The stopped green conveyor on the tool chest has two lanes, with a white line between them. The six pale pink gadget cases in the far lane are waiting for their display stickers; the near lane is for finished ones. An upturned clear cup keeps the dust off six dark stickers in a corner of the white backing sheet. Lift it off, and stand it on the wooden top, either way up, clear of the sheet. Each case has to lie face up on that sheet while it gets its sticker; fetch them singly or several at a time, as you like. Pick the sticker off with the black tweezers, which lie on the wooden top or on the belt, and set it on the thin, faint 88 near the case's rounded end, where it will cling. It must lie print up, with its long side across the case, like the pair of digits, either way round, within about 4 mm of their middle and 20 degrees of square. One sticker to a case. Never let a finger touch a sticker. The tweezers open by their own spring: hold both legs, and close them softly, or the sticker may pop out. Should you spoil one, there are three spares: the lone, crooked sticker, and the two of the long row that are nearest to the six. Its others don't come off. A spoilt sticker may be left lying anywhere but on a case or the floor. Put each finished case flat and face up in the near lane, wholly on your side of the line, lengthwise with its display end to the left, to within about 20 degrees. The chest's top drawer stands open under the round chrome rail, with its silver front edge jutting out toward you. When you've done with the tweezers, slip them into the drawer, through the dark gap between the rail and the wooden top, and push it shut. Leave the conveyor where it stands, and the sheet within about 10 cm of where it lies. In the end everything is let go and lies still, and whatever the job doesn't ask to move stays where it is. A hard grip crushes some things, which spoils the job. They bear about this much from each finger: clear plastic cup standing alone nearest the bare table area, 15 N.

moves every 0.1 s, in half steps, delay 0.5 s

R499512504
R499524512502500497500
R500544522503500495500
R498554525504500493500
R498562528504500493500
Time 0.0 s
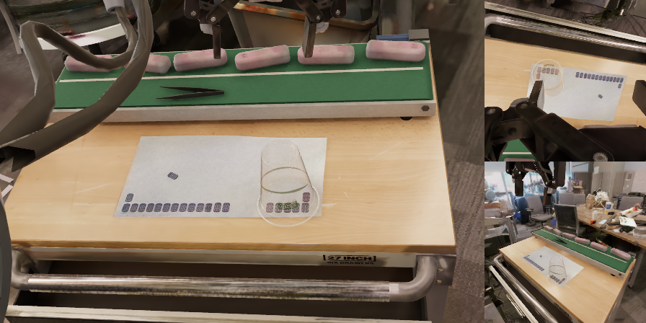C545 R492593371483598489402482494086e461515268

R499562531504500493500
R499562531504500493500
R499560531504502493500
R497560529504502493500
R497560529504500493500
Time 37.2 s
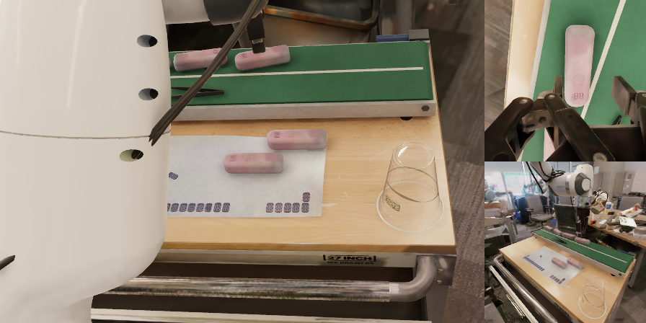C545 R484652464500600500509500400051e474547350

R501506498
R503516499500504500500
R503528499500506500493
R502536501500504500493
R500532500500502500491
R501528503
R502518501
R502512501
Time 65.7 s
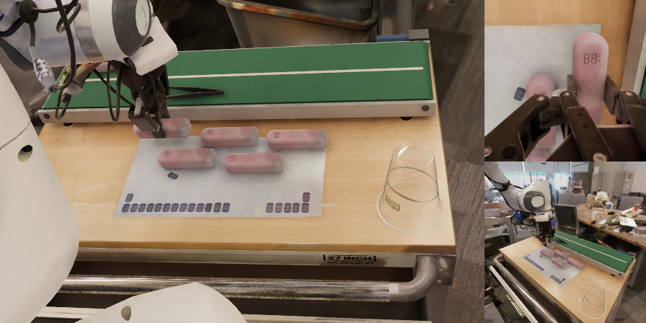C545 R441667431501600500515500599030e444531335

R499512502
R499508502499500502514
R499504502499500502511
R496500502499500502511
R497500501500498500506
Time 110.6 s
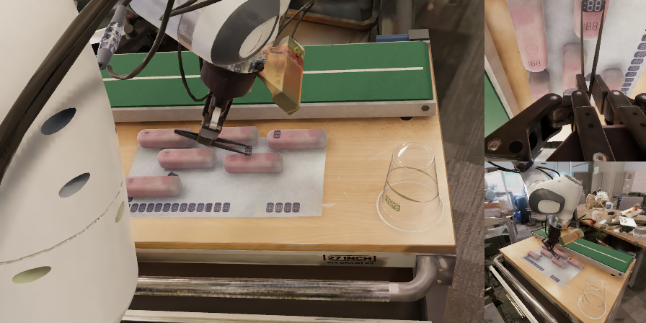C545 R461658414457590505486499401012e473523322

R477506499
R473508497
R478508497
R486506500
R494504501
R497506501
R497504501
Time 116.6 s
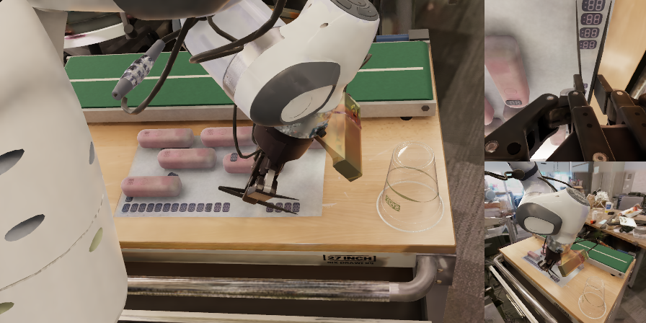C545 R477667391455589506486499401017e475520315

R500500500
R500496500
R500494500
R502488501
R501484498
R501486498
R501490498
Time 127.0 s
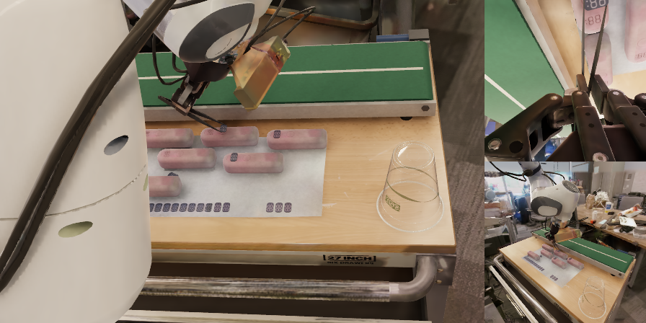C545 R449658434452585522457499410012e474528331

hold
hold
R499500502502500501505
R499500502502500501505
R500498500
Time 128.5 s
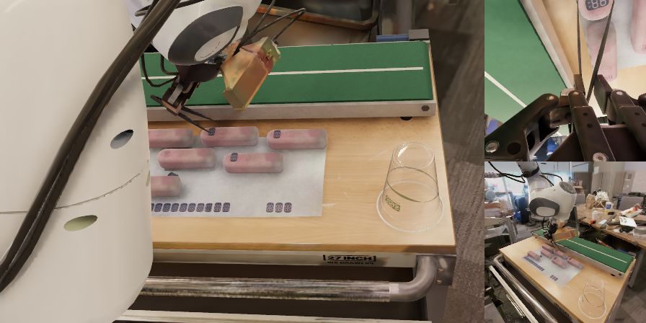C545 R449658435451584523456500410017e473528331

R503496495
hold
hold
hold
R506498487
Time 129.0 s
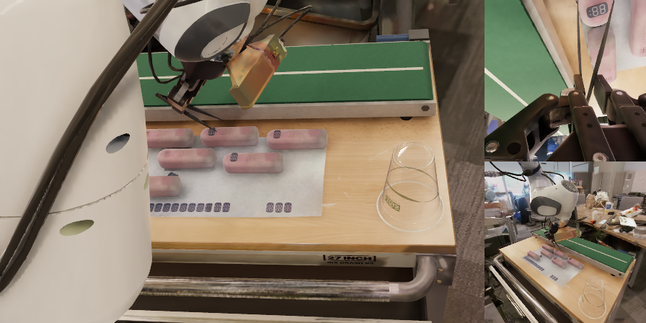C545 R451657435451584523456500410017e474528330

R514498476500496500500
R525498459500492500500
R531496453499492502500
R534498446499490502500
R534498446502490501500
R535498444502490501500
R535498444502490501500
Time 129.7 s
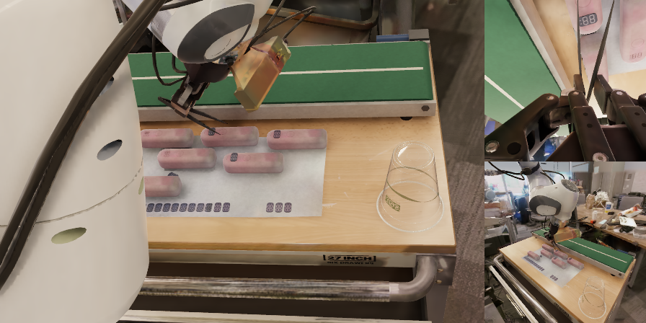C545 R453657430451585522460500409017e473526327

R535496444499490502500
R535498444499490502500
R535498444500490500500
R535500444502490501500
R534506446500490500500
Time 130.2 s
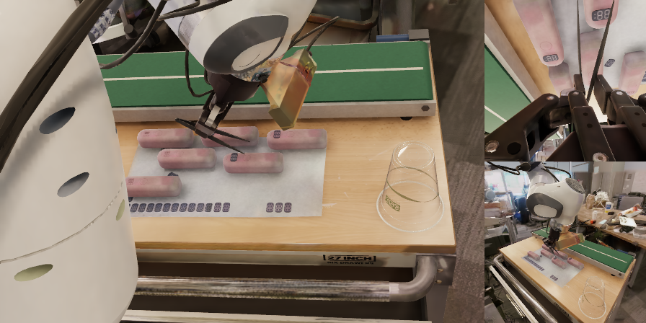C545 R462657416449584517468500405017e473522320

R531510453500490500500
R518508473500494500500
R511512481499496502500
R509516482500494500500
R513520480
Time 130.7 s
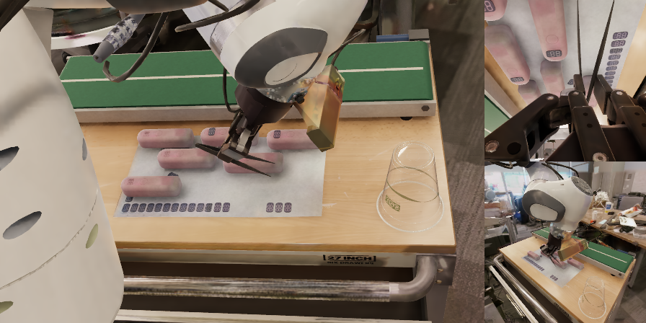C545 R472657400447584512478500402017e473520315

R512516486502496501500
R507510493
R506510494
R506510494500498500500
R507512493
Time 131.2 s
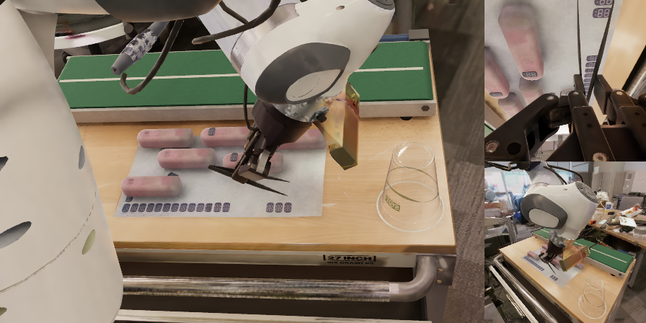C545 R476661394446584509483500402017e474520314

R507514493500496500500
R506512494
R504506498
hold
hold
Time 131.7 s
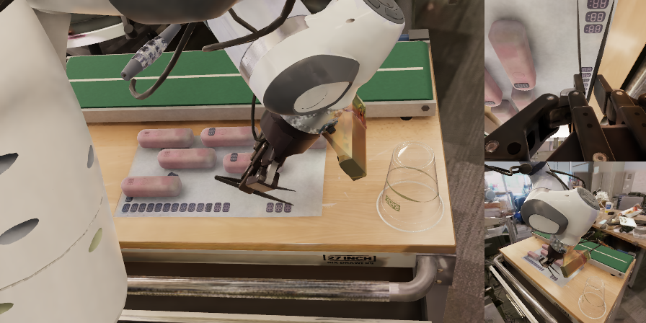C545 R477663392446584508485500401017e476520315

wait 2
R494502501
R490504501
R486506500
R483506501
R487506501
R492506502
R497506501
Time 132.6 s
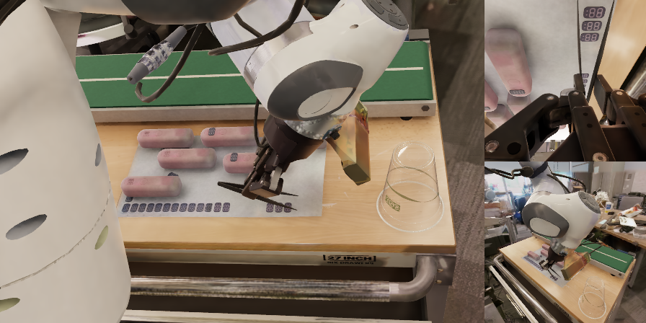C545 R477664391446584507486500401017e477521316

R497506501
R499506502
R499504502
hold
hold
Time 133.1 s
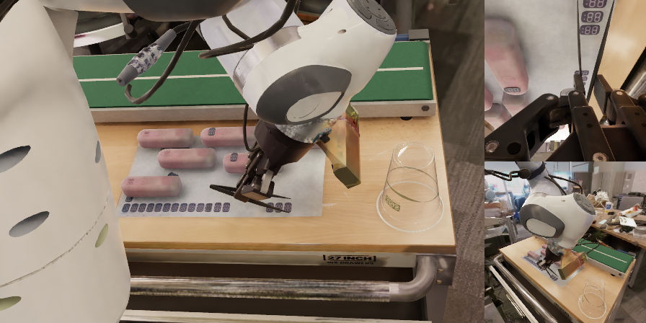C545 R474665391446584508486500401017e476521316

R499502502500500500495
R499502502500500500495
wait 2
R500498500
R500494500
R500490500
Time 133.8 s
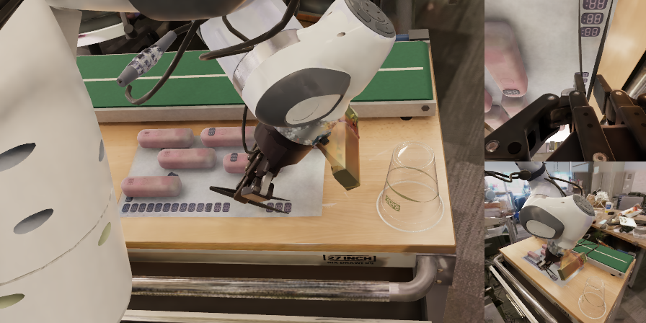C545 R474666391446584508486500401012e476521316

R500484500
R499484497
R499488497
R501494496
R501496496
R501496496
R501496496
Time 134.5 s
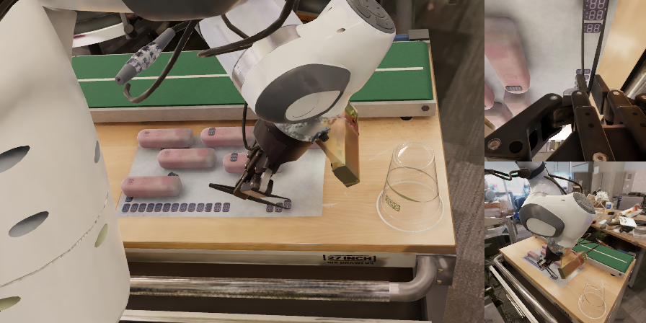C545 R474664392446584508486500401012e476520316

R501498496
hold
hold
hold
hold
R496488502
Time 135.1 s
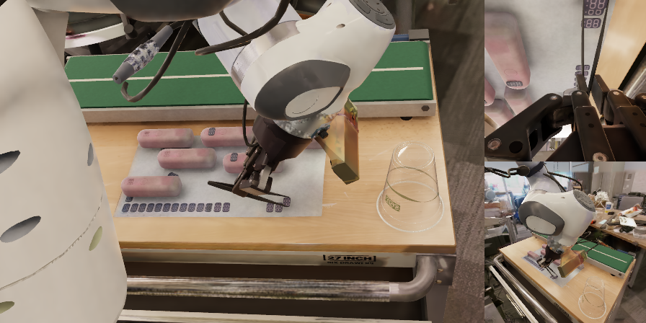C545 R474663392446584508486500401012e475520315

R491476506
R477468516
R467470524
R456482533499500502500
R453490538
R448498542
R447502544
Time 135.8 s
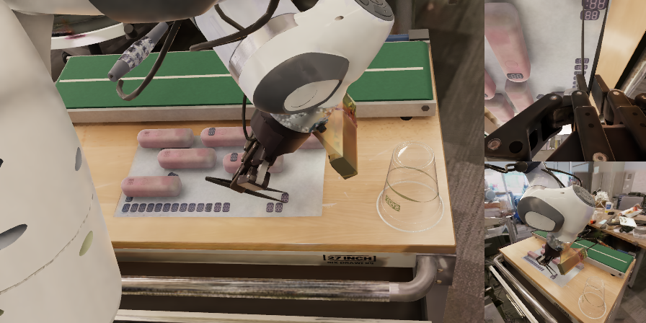C545 R472659393446584508486500401012e473519314

R445502543501502503500
R447502544
R448504545
R447504544
R448502542
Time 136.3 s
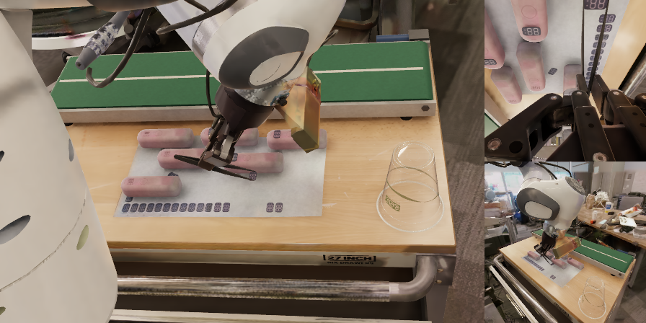C545 R459656402445583507486499401012e470519315

R456502538502500501500
R469502528
R476504522
R477504521
R477504521
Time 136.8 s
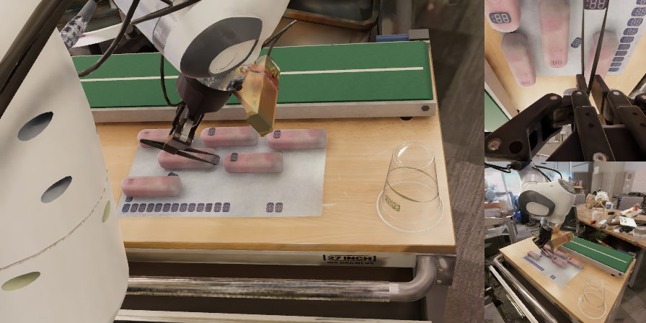C545 R444656413444583507486499401012e470522321

R482506517
R487504513
R488504511
R488506511
R488508511
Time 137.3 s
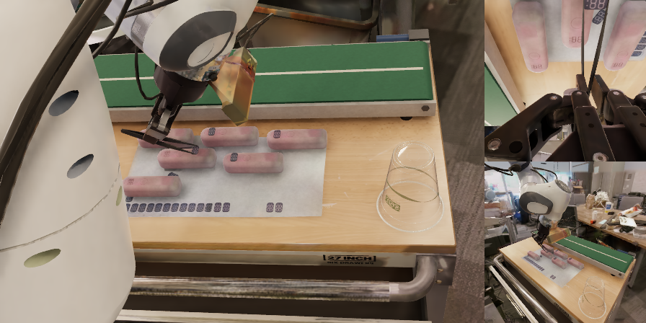C545 R438656418444583507486499401012e470523324

R487508513
R491504511501500503500
R496502507
hold
hold
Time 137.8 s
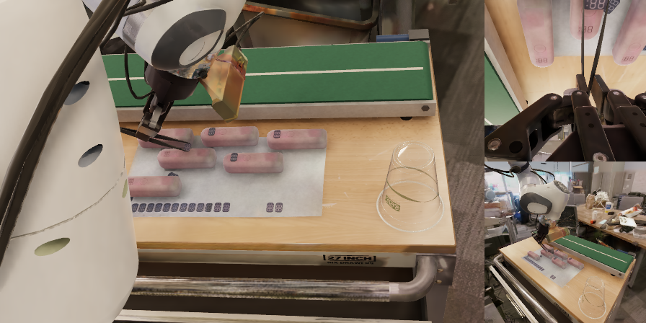C545 R435657420444583507486499401012e470524326

hold
hold
hold
hold
hold
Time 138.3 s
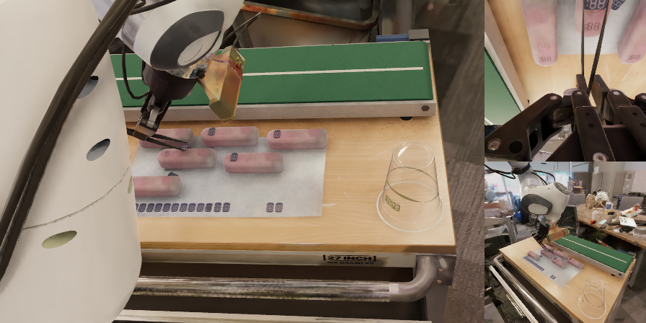C545 R435657421443582507486499401012e470525328

R491502499
R482504498
R474506499
R471508500
R474508499
R479508498
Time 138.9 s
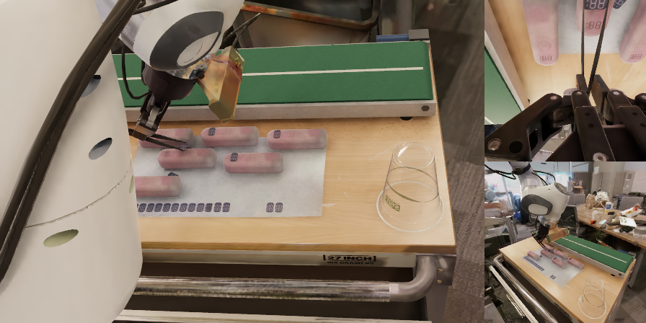C545 R433657421443582508486499401012e470526328

R491506499
R497504501
hold
hold
R500502500500500500505
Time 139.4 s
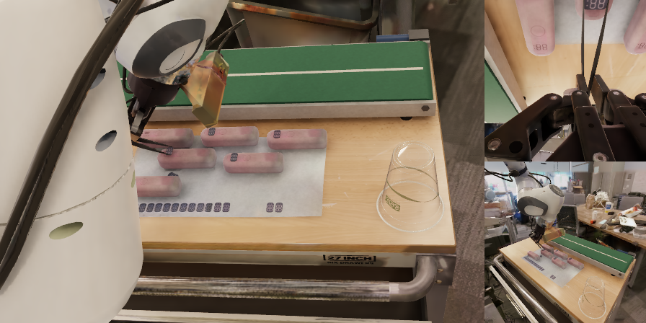C545 R427659421443582508486499401012e469526329

R500502500500500500505
R500498500
R500496500
R506492499
R511488498
R516488498
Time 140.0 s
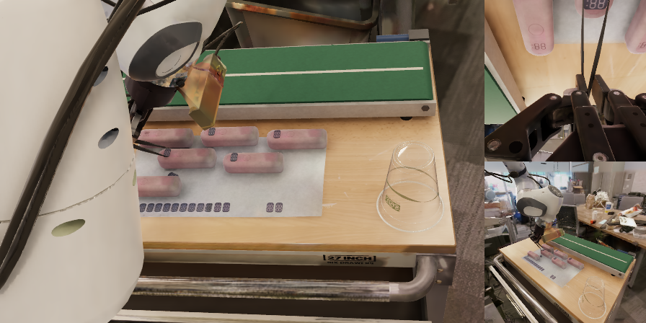C545 R427660421443582508486499401017e469526330

R516492498
R514494497
R508494498
R508494498
R511494498
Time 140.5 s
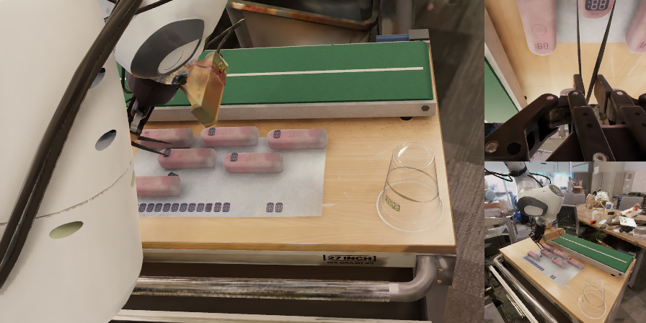C545 R429658421443582508486500401017e469526329

R509496497
R504496498
hold
hold
hold
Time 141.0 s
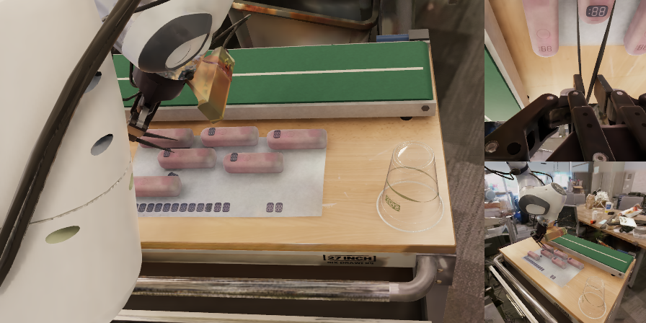C545 R431657422443582508486500401017e469525328

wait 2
R511498491
R523498484
R541498472
R549498466
R553498461
R553498461
R553498461
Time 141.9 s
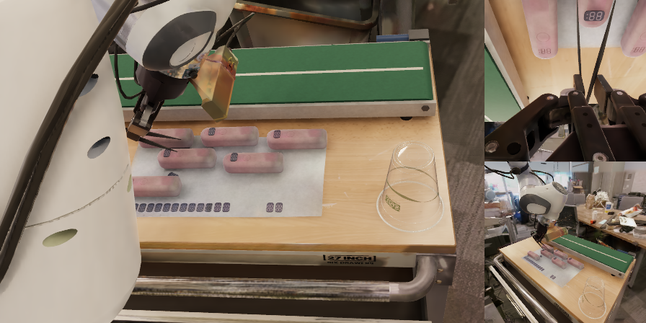C545 R435657419443582508486499401017e470524326

R555500460
R555500460
R554498462
R553498461
R555498460
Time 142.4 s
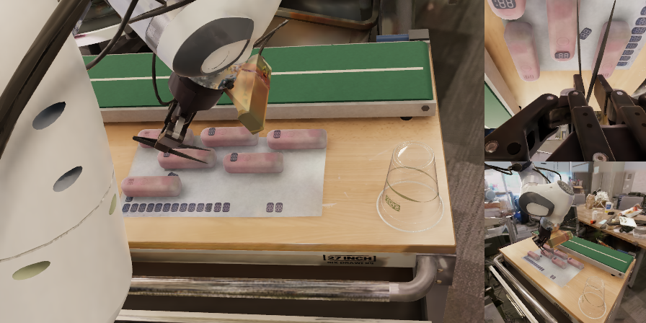C545 R448656411443582507486499401017e470522321

R552506462
R545510468501500503500
R526510479
R519514486
R517520489
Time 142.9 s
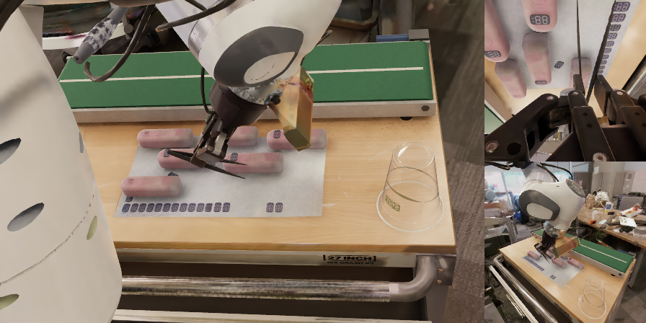C545 R464656400443582508486499401017e472519315

R521522487
R518518491
R511510495
R507512497
R508514496
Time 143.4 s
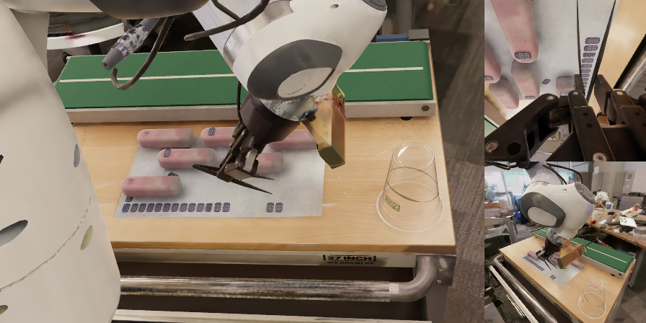C545 R471660394442581508486499401017e474520314

R509516494
R509514494
R508512496
R504508498
R502504501
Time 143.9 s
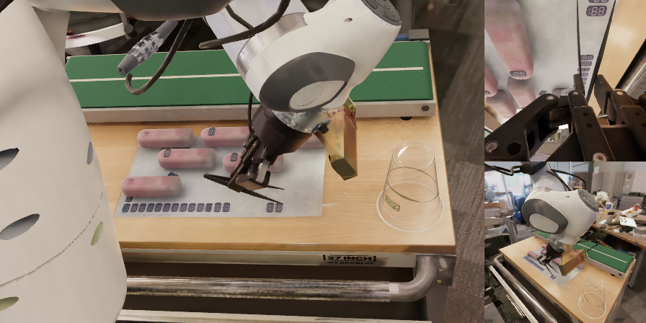C545 R473662393442581508486499401017e476520316

hold
hold
hold
hold
R496504499
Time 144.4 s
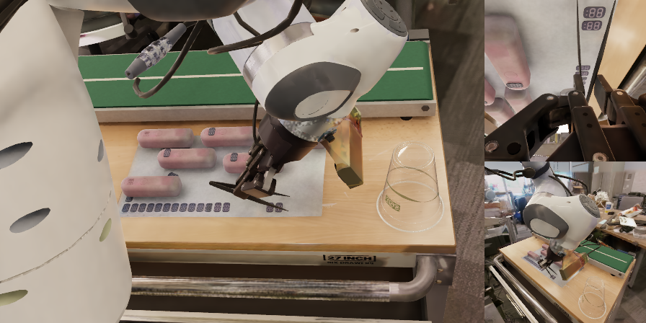C545 R474664392442581508486499401017e477521317

R491504499
R484506499
R483504501
R486506500
R493504500
R497504501
R497504501
R497504501
hold
